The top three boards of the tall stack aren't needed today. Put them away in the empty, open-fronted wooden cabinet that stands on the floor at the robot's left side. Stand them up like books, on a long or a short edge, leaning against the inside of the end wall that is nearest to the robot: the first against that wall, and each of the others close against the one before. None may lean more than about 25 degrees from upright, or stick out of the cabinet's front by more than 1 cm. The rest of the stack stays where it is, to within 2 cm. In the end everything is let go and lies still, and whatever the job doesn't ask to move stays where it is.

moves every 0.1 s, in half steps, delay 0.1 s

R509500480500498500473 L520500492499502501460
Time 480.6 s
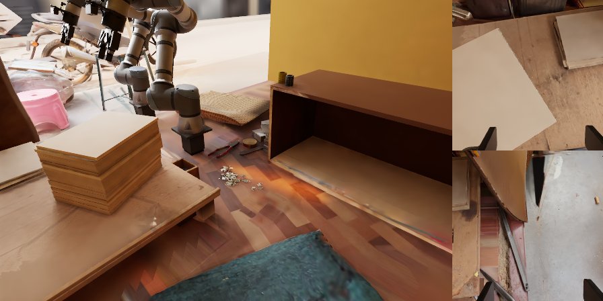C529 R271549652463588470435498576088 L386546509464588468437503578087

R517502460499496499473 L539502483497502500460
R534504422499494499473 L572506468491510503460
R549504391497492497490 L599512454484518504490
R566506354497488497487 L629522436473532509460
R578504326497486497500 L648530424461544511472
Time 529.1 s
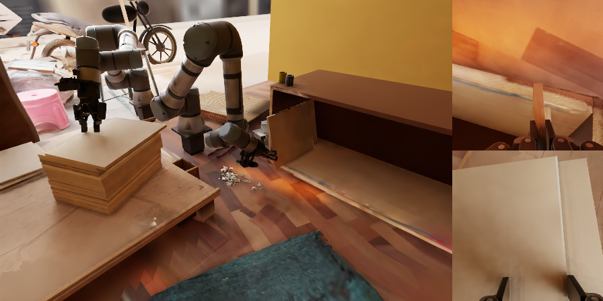C529 R376600469498589454409517537061 L555663521567564537435527571012

R537504484494500503500 L549506553
R527504488 L545506548
R519504494 L541504544
R511504495 L537502539
R507504496 L533500535
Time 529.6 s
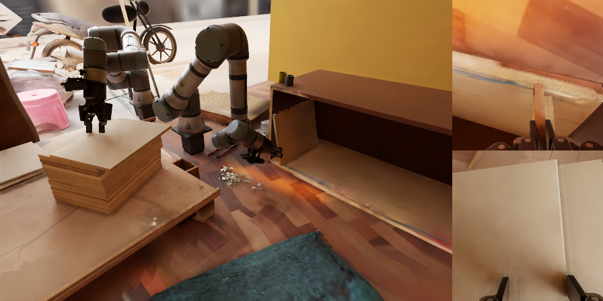C529 R380600468497588452408517537061 L562663528567564537435527571012

R506504497 L527500529
R504506499 L525500526
R503506500 L519500520
R503504500 L516500518
R501504499 L509500513
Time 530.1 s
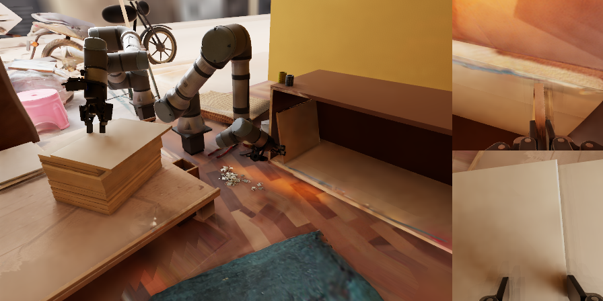C529 R381600467497588452408517536061 L566663532567564537435527571012

R500504500 L507500510
L504500507
L501502504
hold
hold
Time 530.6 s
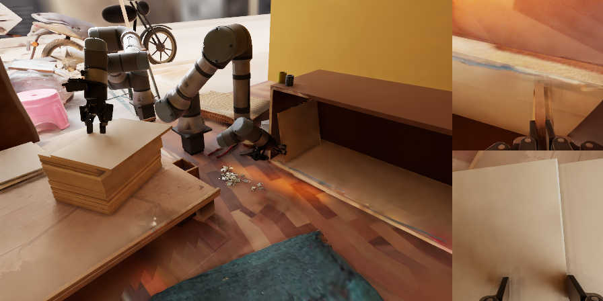C529 R381600467497588452408517536061 L567663533567564537435527571012

hold
hold
hold
hold
R486492505 L500500500500500500519
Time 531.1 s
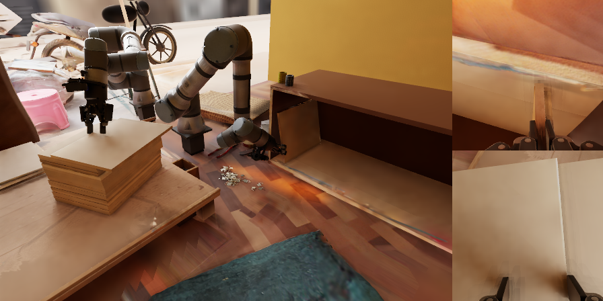C529 R381600467497588452408517536061 L567663533567564537435527571012

R474482510 L499500499500500500519
R448476521504500499500 L492496491500500500519
R428470532509498497500 L483492485500500500519
R415472538510498496500 L470486471500500500513
R410478541513496496500 L459478459
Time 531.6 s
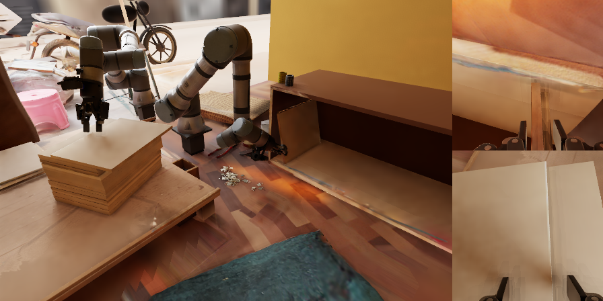C529 R375598470498589454408516536061 L566663532567564538435527571031

R417482540511496495500 L448468445499502501500
R424486536510496496500 L439458432498504504500
R438488531509496497500 L432444413495512513500
R448490524507498496500 L427434396494520522500
R464490517 L416422378488532534500
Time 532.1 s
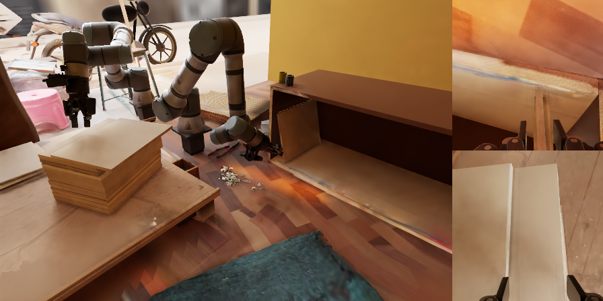C529 R364597475501591460408516535061 L557658522565567535436525572031

R477492511 L405412364484542542500
R487494507 L391404358477554552500
R493494504 L377398355474564557500
R496494504 L367396361468570560500
R497494503 L358396370464574561500
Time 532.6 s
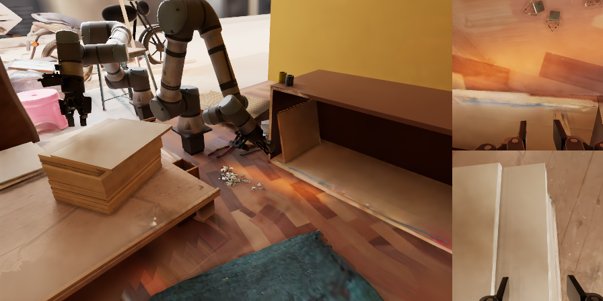C529 R361596476502592461408517535061 L542645502552585512451518585031

R499496501 L354398382459578558500
L353400393456578558500
L350404405452578554500
L347408413450578552500
L345414423447578549500
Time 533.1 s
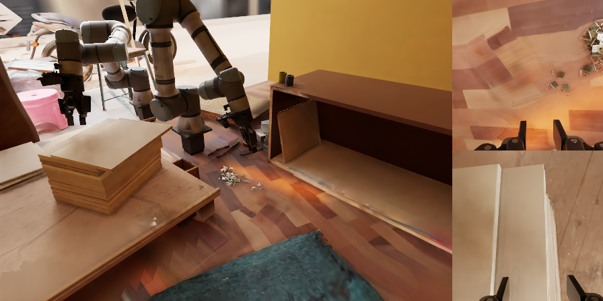C529 R361596477502592461408517535061 L520631485521595477481527594031

L344418427446578551500
L344422433445578549500
L345424437443576548500
L346426441440576548500
L349428444439574546500
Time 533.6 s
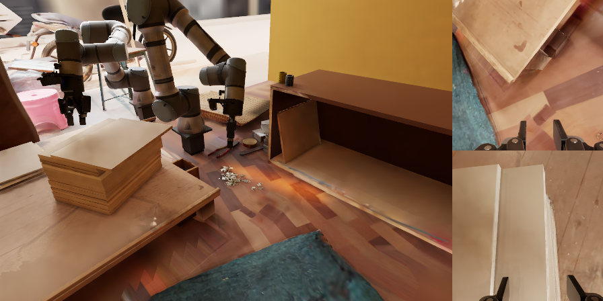C529 R361596476502592461408517535061 L496621475480585451508551586031

L350432448439574546500
L353434451439572546500
L357440456442570546500
L361444460443568545500
L368448465445566543500
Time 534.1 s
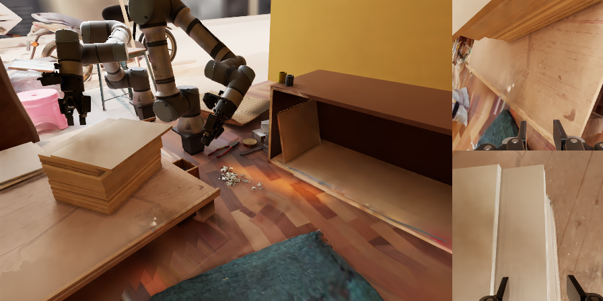C529 R361596476502592461408517535061 L473612468441559445521577560031

L375454469446564542500
L385458474449560539500
L392462478453558538500
L403468481456554535500
L409472484459550533500
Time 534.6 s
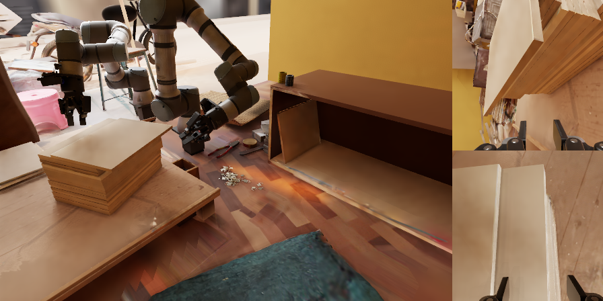C529 R361596476502592461408517535061 L455606464415530457518594530031

L420476488462548530500
L427480489464544529500
L438484492468542527500
L445486494469540526500
L445490494475532520500
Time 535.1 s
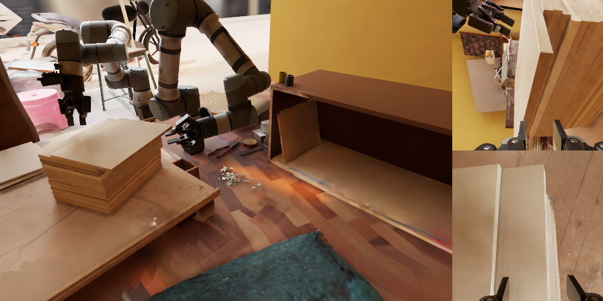C529 R361596476502592461408517535061 L444603462403509476507599509031

L441492492480526516500
L438496492488516511500
L437498491493510507500
L439498491497506503500
L445498491
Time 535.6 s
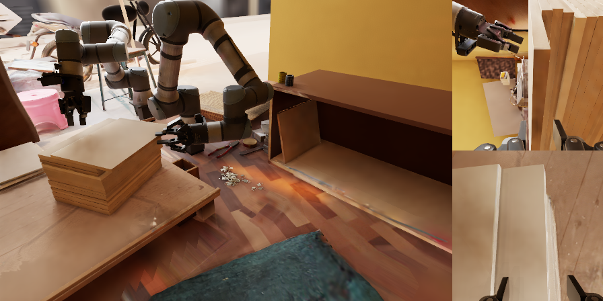C529 R361596476502592461408517535061 L435602461401501486501600500031

L455498493
L462498495
L475498496
L482498498
L490498498
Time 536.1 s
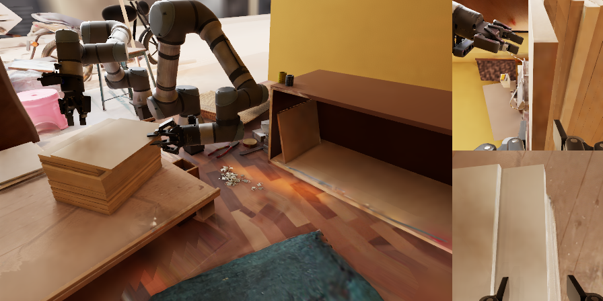C529 R361596476502592461408517535061 L430603460401501486501600500031

L494498500
L496498498
L497498500
hold
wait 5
R494490503 L500500500500500500469
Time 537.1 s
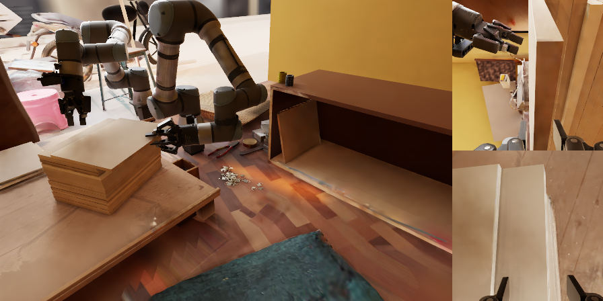C529 R361596476502592461408517535061 L429602460401501487501600500031

R490482504 L500500500500500500469
R483466508 L500500500500500500469
R476450509
R470436512 L500498500500500500481
R466428513 L500500500500500500488
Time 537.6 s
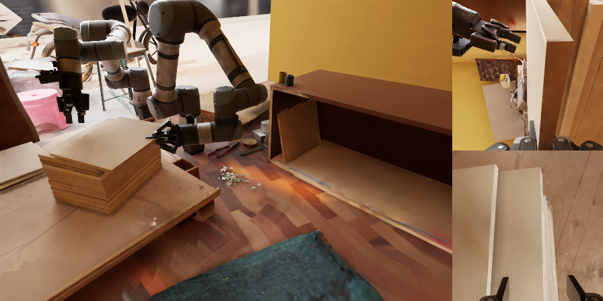C529 R359592477502592461408517535061 L429602460401501486501600500012

R466428513 L503488500500498500488
R466430513 L506476497500498500488
R471440510 L519456496503492500490
R476448509 L531440493504488499490
R481462506 L558422486509478497490
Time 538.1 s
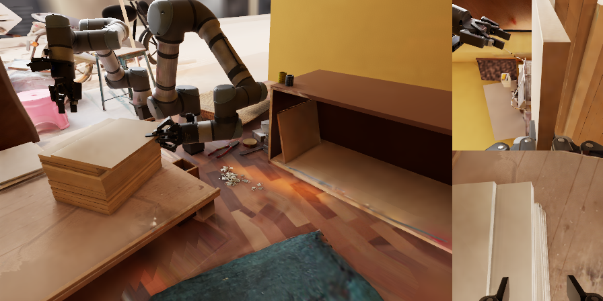C529 R354583479502592461408517535061 L430599460401501485501600501012

R489474505 L577412483513470496490
R491484503 L608406478520458492490
R496490501 L632402475527450488490
R497492500 L659406471536438483490
R497494500 L679414472545430477490
